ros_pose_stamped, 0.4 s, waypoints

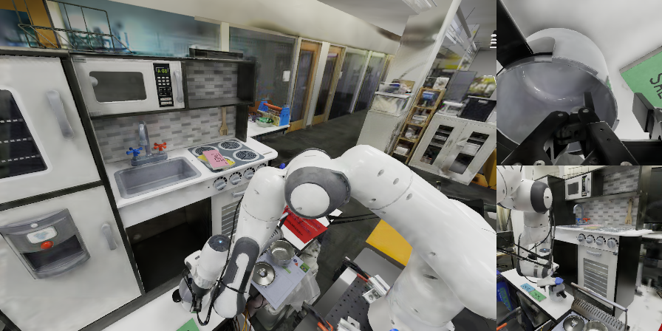R 494 385 78, 16 24 -96, -82 57 0, 44. Camera 79 524 907, 66 -58 -48, -63 -77 6
pose: {position: {x: 0.4941, y: 0.3855, z: 0.0781}, orientation: {x: -0.458, y: 0.876, z: 0.070, w: 0.129}}
gripper: {position: 0.0444}

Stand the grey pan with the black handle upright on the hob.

pose: {position: {x: 0.4970, y: 0.3876, z: 0.0762}, orientation: {x: -0.466, y: 0.871, z: 0.075, w: 0.135}}
gripper: {position: 0.0450}
